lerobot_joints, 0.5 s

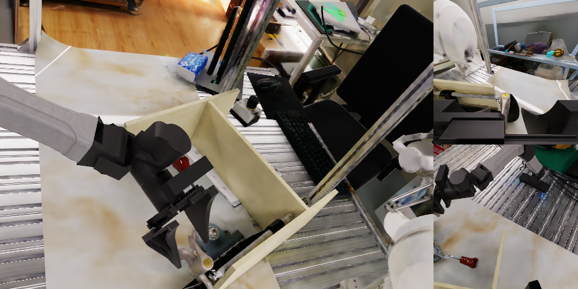R joints -15 133 114 -3 42 18, 583 -258 168, 50 -82 -29, -86 -51 -3, 72. Camera 325 -509 765, 45 57 -68, 89 -30 34
{"j1.pos": -14.6, "j2.pos": 133.4, "j3.pos": 113.7, "j4.pos": -3.3, "j5.pos": 41.6, "j6.pos": 17.8, "grip.pos": 98}

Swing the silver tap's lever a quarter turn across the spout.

{"j1.pos": -14.6, "j2.pos": 133.0, "j3.pos": 113.2, "j4.pos": -3.1, "j5.pos": 41.0, "j6.pos": 17.2, "grip.pos": 100}
